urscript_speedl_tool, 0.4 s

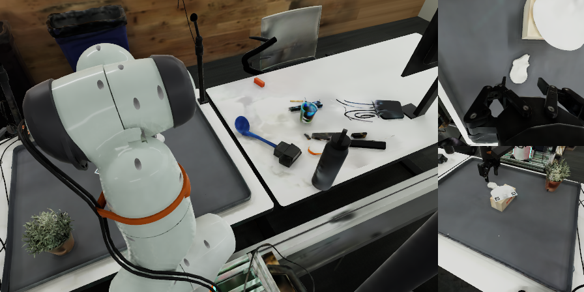R -265 814 624, 0 100 0, -25 0 97, 76. Camera 880, -1 74 67, 100 1 0

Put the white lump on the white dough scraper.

speedl(in_tool([0.000, 0.000, 0.073, 0.00, 0.00, 0.00]), a=5)
rq_move(35)
